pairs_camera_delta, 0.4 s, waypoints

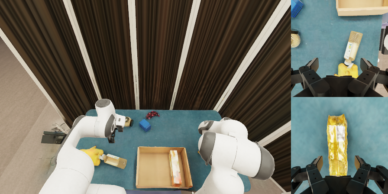R 520 373 1045, 1 68 73, 64 56 -53, 66. L -202 252 862, 0 68 73, -4 73 -68, 85. Camera 1120, 0 -68 -73

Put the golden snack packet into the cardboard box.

R: position x=+1 y=-1 z=+2 rotation rx=+0.1 ry=+0.0 rz=-0.2
